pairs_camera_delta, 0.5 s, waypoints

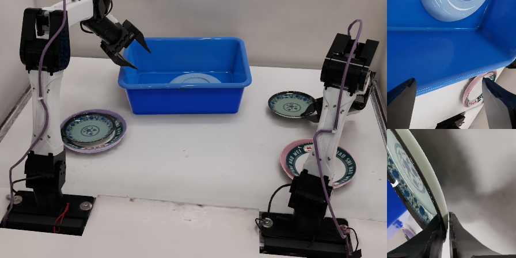R 336 -41 1474, -37 15 92, 30 95 -3, 5. L -159 -210 1451, 55 39 74, 67 -73 -12, 61. Camera 891, 0 -80 -60

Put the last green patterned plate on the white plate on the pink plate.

R: position x=+34 y=+74 z=-200 rotation rx=-0.4 ry=+1.3 rz=-1.4 grip=-5 | L: position x=+0 y=+0 z=+0 rotation rx=+0.0 ry=+0.0 rz=+0.0 grip=-1
